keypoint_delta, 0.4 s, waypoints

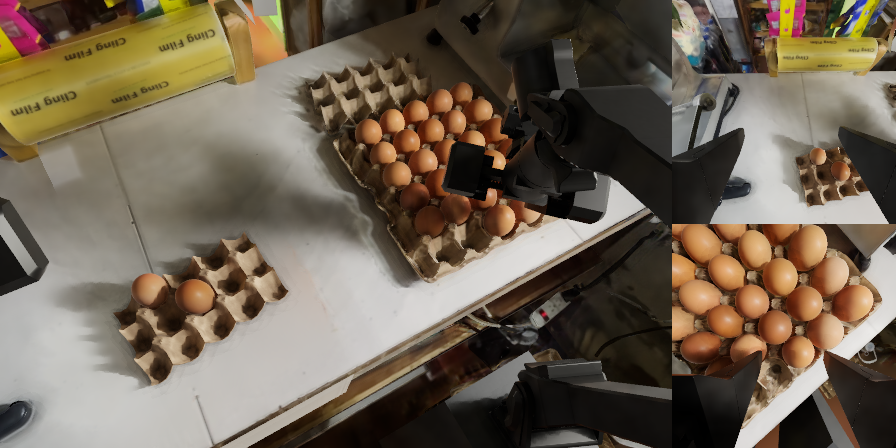R 236 507 324, 9 95 30, 96 0 -26, 58. L -321 321 148, -33 65 69, 90 -1 44, 86. Camera 611, 1 87 49, 100 -1 0

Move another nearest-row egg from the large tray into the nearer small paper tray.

R507502495505500499496500499 L500500500
